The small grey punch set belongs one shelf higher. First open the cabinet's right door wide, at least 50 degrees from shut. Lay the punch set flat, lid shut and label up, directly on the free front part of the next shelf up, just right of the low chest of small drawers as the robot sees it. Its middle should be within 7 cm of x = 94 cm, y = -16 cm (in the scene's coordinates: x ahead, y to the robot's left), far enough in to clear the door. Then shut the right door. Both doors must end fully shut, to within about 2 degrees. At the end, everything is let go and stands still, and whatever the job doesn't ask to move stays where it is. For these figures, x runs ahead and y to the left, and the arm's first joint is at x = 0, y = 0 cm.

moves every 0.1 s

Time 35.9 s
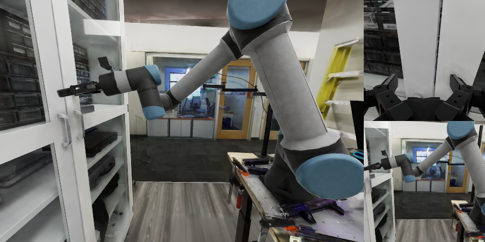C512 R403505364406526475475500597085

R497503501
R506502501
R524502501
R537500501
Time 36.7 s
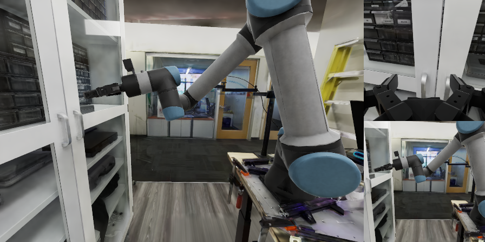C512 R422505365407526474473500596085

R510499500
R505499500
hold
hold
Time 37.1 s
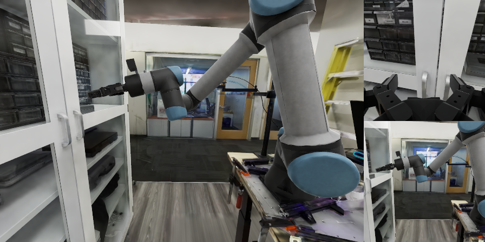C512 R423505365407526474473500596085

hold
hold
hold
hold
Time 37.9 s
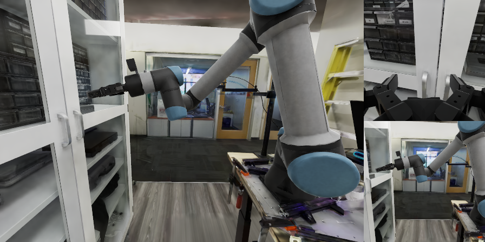C512 R424505365407526474473500596085

hold
hold
hold
hold
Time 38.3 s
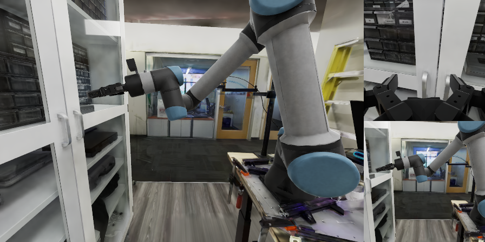C512 R424505365407526474473500596085

done
